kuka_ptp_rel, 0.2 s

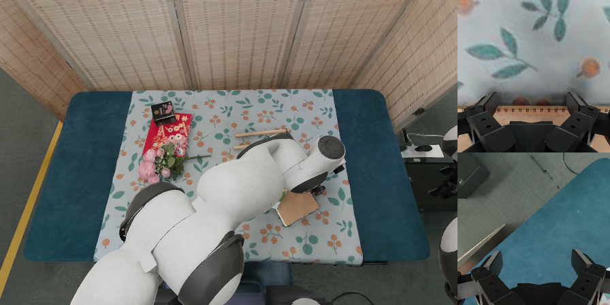R joints -22 18 -26 -119 12 135 32, 393 -682 151, 0 0 -100, -74 68 0, 84. L joints -37 52 -16 -87 18 142 -39, 457 -315 10, 5 -9 -99, -92 -40 -1, 85. Camera 194 -26 878, 41 0 -91, -3 -100 -1

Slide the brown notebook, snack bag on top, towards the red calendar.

R: GRIP(84.5)
L: PTP_REL {A1 0.42, A2 -1.77, A3 -0.27, A4 -2.87, A5 0.66, A6 -0.96, A7 2.97}
